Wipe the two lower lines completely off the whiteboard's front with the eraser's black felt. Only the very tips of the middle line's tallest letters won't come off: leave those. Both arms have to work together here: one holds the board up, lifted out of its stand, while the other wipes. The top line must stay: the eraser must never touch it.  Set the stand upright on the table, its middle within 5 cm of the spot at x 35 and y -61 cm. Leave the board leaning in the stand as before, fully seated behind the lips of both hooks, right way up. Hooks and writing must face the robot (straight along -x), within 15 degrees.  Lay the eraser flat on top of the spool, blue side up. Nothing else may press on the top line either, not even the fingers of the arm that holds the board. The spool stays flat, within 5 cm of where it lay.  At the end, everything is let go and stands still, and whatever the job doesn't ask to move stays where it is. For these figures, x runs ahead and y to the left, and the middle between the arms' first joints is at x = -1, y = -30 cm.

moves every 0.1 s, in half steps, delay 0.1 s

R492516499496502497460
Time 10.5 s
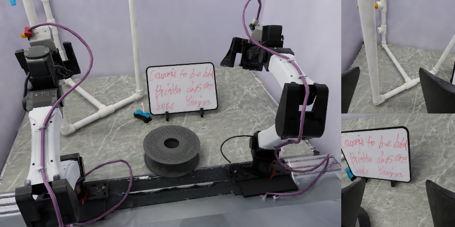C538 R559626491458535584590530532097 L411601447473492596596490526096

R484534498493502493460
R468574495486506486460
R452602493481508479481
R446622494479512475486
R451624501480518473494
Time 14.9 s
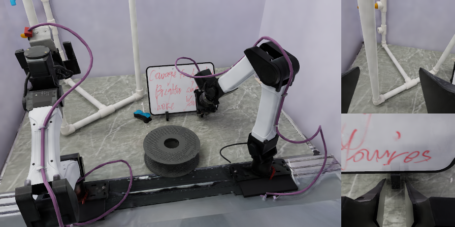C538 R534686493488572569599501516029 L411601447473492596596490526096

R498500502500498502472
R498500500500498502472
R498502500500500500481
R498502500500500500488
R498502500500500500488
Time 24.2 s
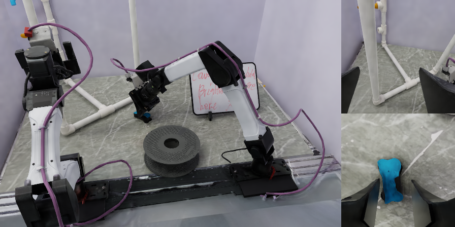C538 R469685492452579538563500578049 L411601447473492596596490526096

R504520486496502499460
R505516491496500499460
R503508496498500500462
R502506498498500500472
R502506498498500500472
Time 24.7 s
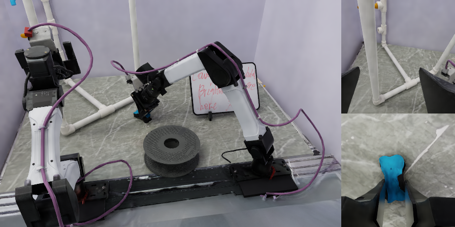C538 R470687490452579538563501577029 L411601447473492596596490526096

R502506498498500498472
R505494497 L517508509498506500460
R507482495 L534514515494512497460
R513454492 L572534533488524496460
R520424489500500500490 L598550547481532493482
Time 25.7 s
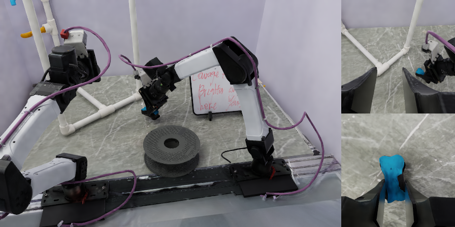C538 R481676485453578540565500576029 L438614458507511599599490494041

R613356532547518525490 L625536560488542484500
R609358532547516525490 L629536559486546484500
R609360530549516523490 L631532557488548482500
R611360528549516523490 L634522554491552480500
R616362525549516523490 L632508553493554479500
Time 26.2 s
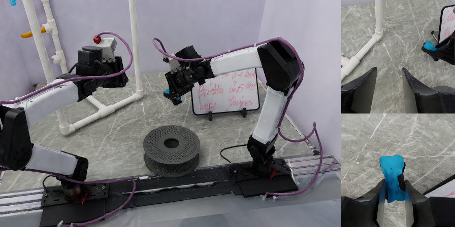C538 R504657487450562560574495567029 L459631470531529590595483473041

R616364523547514521490 L628492553495554477500
R616368519545514521490 L627482555498554475500
R613370514546512519490 L624488552496556475500
R610376508544510518490 L618498549493558477500
R609378504544508516490 L611504544491558478500
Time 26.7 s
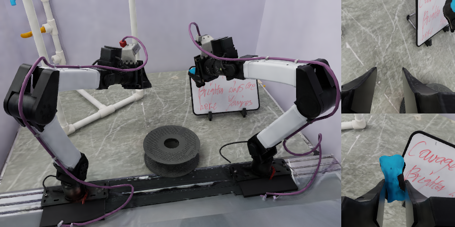C538 R528637490454539580584491553029 L479642480557539572582470451041

R609378502544506516490 L605506543491558478500
R606380497544504515490 L597506542491558480500
R602380495542502514490 L589510541491558480500
R594384491543500512490 L579514540490558482500
R586386490541498512490 L570522534488558484500
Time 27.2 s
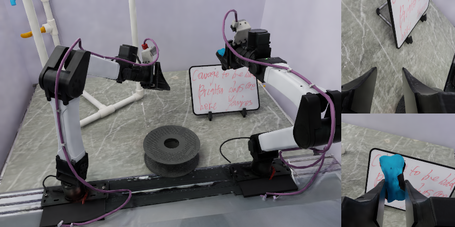C538 R556618493465514592593491537029 L499652491582539543557454432041

R566394489539496510490 L562528529484558488500
R548398487537492507490 L559534525479560489500
R524410485532490505490 L556536520477558489500
R510420483528488502490 L550540515477558491500
R496434483522488499490 L540536504477550491500
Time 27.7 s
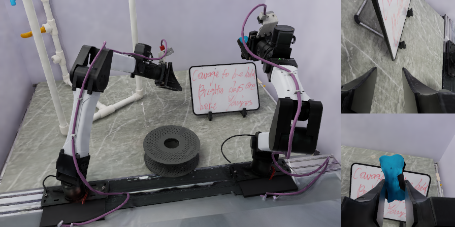C538 R570608494469500595595493531029 L511660502592536512532445423041

R492442485518490499490 L531530494477546493500
R490448486516492498490 L519518481479536493500
R494452487515496496490 L514506476483528493500
R495452489515498496490 L505498468484520496500
R497454490515498496490 L502490472488514496500
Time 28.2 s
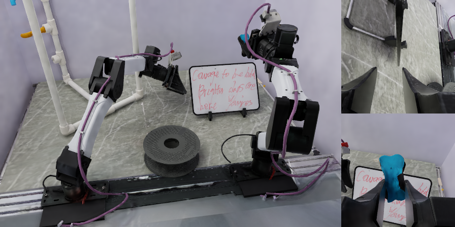C538 R569607493466498594594494534029 L516666505594535494518439423041

R497454490515498496490 L499486478493510495500
R497460490513498496490 L501488480495508495500
R499472494508500497490 L502488484495508495500
R498492498 L502488484495508495500
R502506502 L502488486497506495500
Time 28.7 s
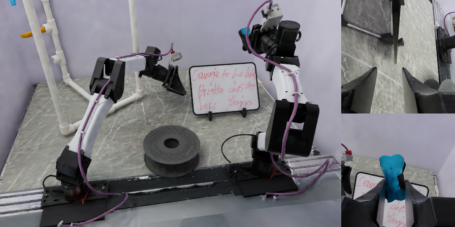C538 R569600491464491593593490535029 L515666503593534491516437424041

R502510502 L501492492499504496500
R504510503 L501498494
R502510502
R502510502
R500508502
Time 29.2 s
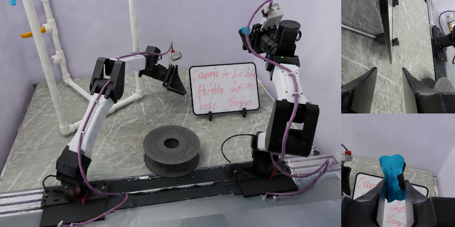C538 R569599491464491593593489535029 L516665502594532488513435425041

R502508500
R502508500
R502508500 L502496502
R500508502 L501492504
R502508502 L501492504
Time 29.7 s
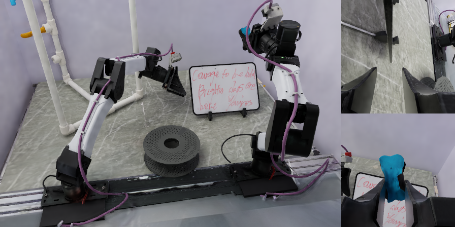C538 R569600491464491593593489535029 L515666502594533488513434426041

R504506503 L501492504
R502504500 L501492504
L502492502
L502494502
R502504502 L500494502
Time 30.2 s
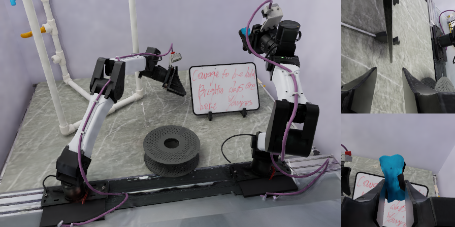C538 R569600491465492593593490534029 L515666502594532488513435425041

R502504502 L500494502
L500494500
L500494500
L508496501
L516496500
L531500498504498503500
L543502496
L549508499
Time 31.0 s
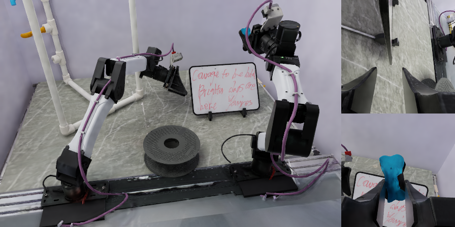C538 R569600491465492593593490534029 L517666502594532488513435425041

L545512498
L532514505
L521518509
L510518512499496504486
L504520513497496504485
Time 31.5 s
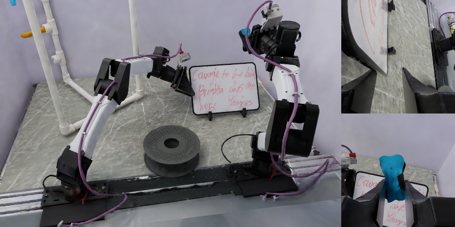C538 R569601492465492593593490534029 L524665500594532488512437423038

L505520511497496504489
L503526507495498503500
L501530504495498503500
L501530504495498503500
L501530504495498503500
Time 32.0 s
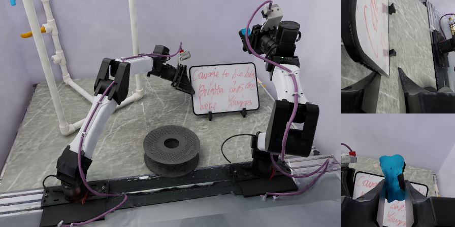C538 R569601492465492593593490534029 L525664501594532489512438423027

L501526504495498503474
L501516504498498502474
L502502502500498500483
L502496500
L500496500502500500495
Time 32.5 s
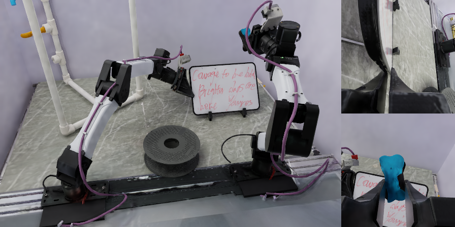C538 R569600492465492593593490534029 L525668501594533489514436425006

L500496500502500500495
L500490502
L499486504502498498495
L499472510503496496495
L498460514503494494495
L498436514505494491495
L496414514506492489495
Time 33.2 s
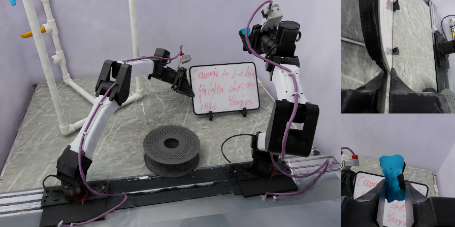C538 R569600492465492593593490534029 L525667502594533490515435426006

L493386507508492487495
L488358500510490485495
L481330489516490484495
L476306482521490483495
L473294478525492481495
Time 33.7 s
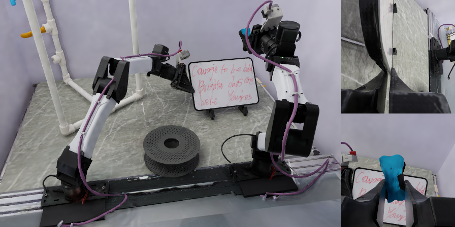C538 R569600492465492593593490534029 L524658501594534496521432430006

L469296479527492482495
L465314479525492483495
L463336478522490487495
L462362482518490488495
L462380484516492490495
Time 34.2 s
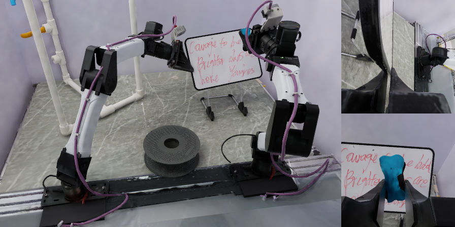C538 R569600492465492593593490534029 L522633497596529504521438425006

L467402487511494492495
L469420487511496494495
L475434490509498493495
L477440491511500494495
L479438491511500494495
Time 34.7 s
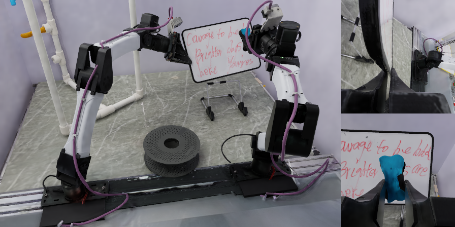C538 R569600492465492593593490534029 L520626497596528508524438425006

L479438491513500494495
L479438491513500492495
L479436491513500492495
L481438491513502492495
L487452492511502494495
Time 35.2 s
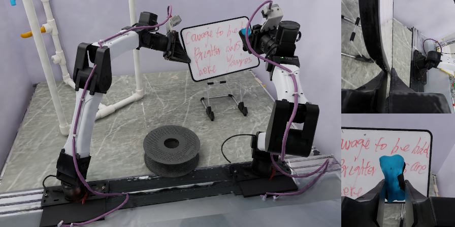C538 R569600492465492593593490534029 L517621496596527510525440424006

L497476493507504495495
L505498497502506498495
L508512499
L508512501
L508512503
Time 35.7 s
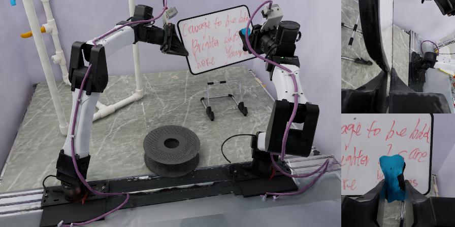C538 R569600492465492593593490534029 L516616495597524510522442422006

L507514505
L505514507
L505514507
L503514507
L502510502
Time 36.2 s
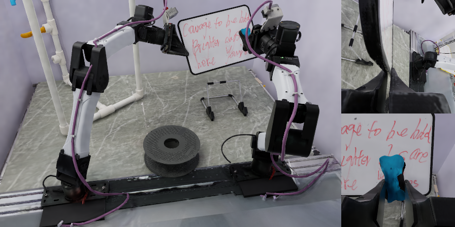C538 R569600492465492593593490534029 L516617496597524509522442421006

hold
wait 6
R509510509
R516520518499500504490
R528538532497498506490
R536550546497498508490
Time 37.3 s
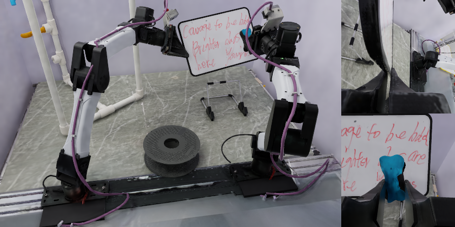C538 R571603493467492594594490532029 L517619496597525509522442422006

R534548547497496510490
R529546549501494510490
R528538546505492509490
R523524540507492507490
R509512534509492505490
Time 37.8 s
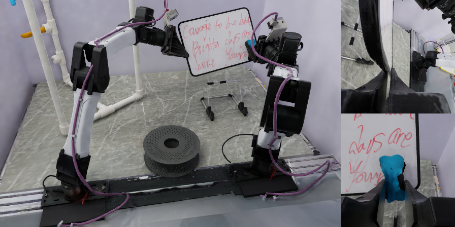C538 R580617504468497595595498531029 L517619496596525509522442422006

R496502530510492503490
R488500527510492501490
R486506528506492503490
R469508516504492503490
R459510506501492504490 L500496498
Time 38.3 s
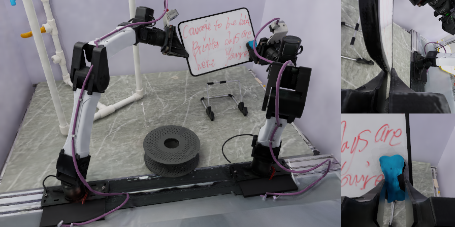C538 R581620509467494594594498533029 L516619496596525510523442422006

R443510490501494504490 L501494496
R440510483501496504490 L501494496
R431508474501498506490 L501494496
R427506471 L500494498
R427508471501502506490 L500494498
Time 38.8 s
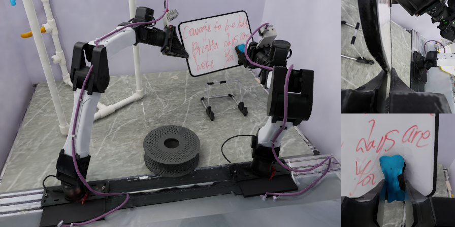C538 R568623506461493592592498539029 L516619496596526510524441422006

R429512472499502506490 L500494498
R433516474497504508490 L500494498
R435520474495506507490 L500494498
R435520476493506505490 L500494498
R437520477493506505490 L502494498
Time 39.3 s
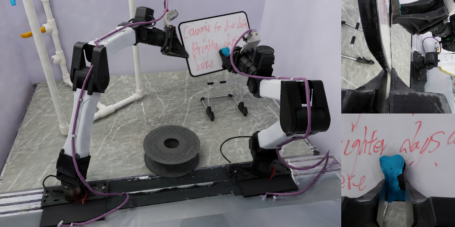C538 R551624500458490590591500542029 L516619496596526510523441422006

R438518479493508503490 L502494498
R441520477493508503490 L502494498
R444518480494508501490 L500496498
R450518481494510501490
R456516484494510499490
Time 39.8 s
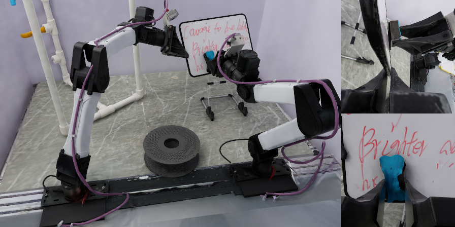C538 R538624495457490590590502544029 L516619496596525509523442422006

R456516485494508499490
R463512491492508497490
R467510493492508497490
R473498502489506494490
R478484511489504494490
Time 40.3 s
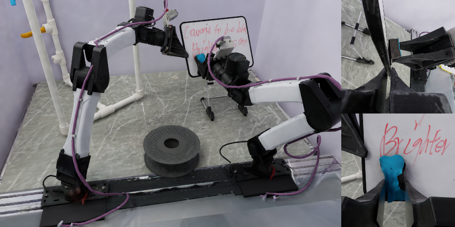C538 R530626491459491591591504541029 L516619496596525509523442422007

R483472520487504492490
R483468522487502494490 L503500496
R486474516489500494490 L501504494
R488484512490500497490 L501504494
R493494507490500497490 L501504494
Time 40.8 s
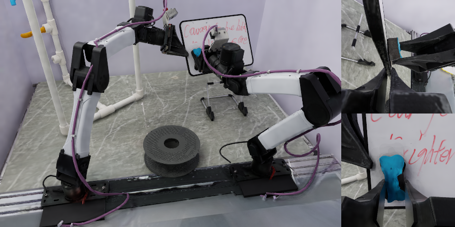C538 R527621494461496592592502540029 L516618497597524510522443421007

R495496505492500499490 L501504496
R495496505494500499490 L501504496
R495496503 L501504496
R495496503 L501504496
R495496503 L501504496
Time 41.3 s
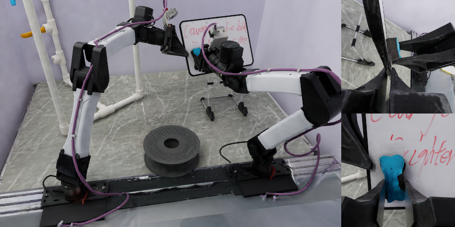C538 R527621495460498592592502540029 L516618497597524510522442421007

R495496503 L501504496
R495496503 L501502496
R498496502
hold
hold
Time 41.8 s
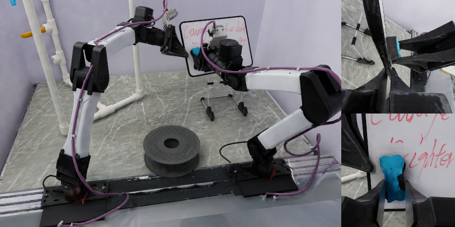C538 R526621495460500592592503540029 L516619497596525510523442422007

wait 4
R506498503500500502490
R509498505499500504490
R521500511497498510490
R528502514496496514490
R540502520494496515490
R547506521494498513490
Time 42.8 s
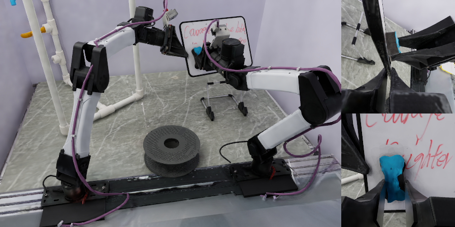C538 R529621497460500592591507540029 L516619497596525510523442422007

R555510522495496509490
R563514525497496504490
R563518523498492502490
R559520523498490500490
R555524522498486500490
